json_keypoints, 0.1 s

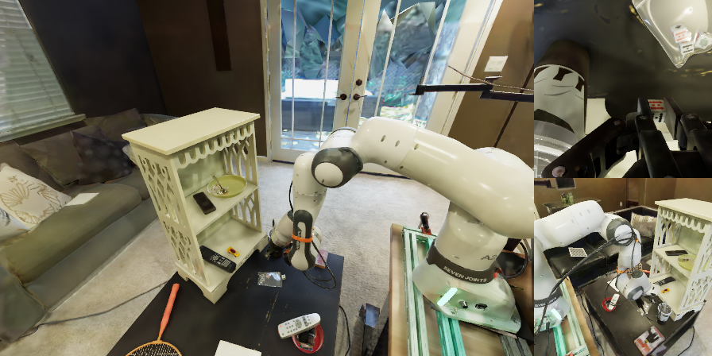R 591 -66 116, 42 -7 -91, 18 98 1, 16. Camera 255 544 967, 40 -76 -52, -89 -44 -4
{"arm": {"points": [540.7, -57.5, 225.0, 587.3, -83.1, 115.9, 593.8, -48.2, 116.3]}}

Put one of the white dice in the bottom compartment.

{"arm": {"points": [593.5, -36.3, 248.2, 641.9, -58.4, 140.2, 646.8, -39.0, 140.3]}}
